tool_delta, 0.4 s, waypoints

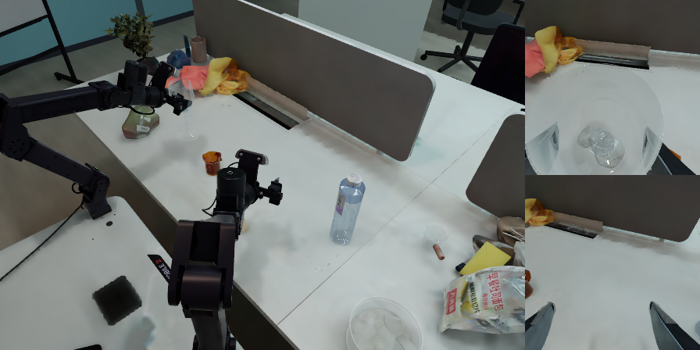R -4 663 693, 38 28 88, 92 -3 -39, 87. L -255 611 995, 60 45 66, 74 0 -67, 76. Camera 838, 0 69 73, 100 0 0

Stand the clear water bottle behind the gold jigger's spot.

R473653439473522507501 L500500500500500500459
